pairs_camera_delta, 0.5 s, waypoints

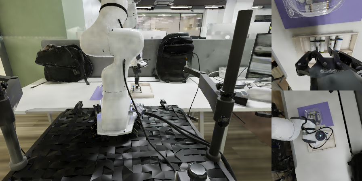R 11 -33 1234, 1 94 34, 8 -34 94, 48. Camera 443, 0 -94 -35

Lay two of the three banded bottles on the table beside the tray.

position x=-5 y=+7 z=-2 rotation rx=+0.1 ry=-0.2 rz=+0.5 grip=-1
